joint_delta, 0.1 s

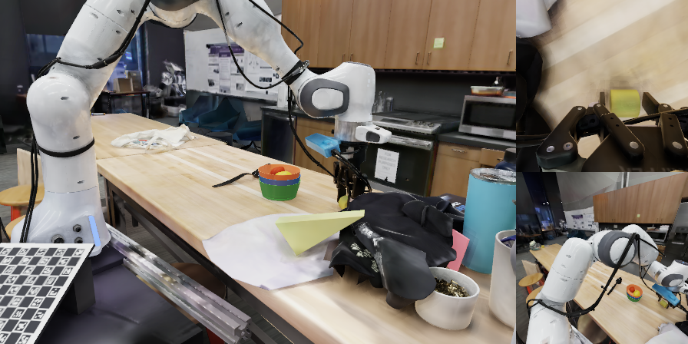R joints -28 33 -15 -103 12 134 -12, 494 -430 22, 0 1 -100, 60 80 0, 56. Camera -303 -841 344, 72 64 -27, 67 -74 1

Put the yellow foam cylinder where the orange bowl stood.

R499507500512500496501499
